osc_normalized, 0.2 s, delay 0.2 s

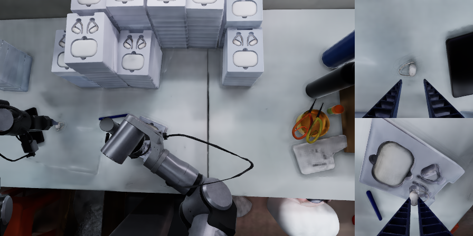R 326 0 68, -2 13 -99, -99 -15 0, 15. L 395 373 50, 0 0 -100, -9 100 0, 42. Camera 328 -237 868, 12 9 -99, 2 -100 -9

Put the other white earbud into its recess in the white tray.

[-0.001, 0.017, -0.036, 0.000, 0.000, 0.000, 0.83, -0.004, 0.003, -0.084, 0.003, 0.005, -0.084, 0.50]
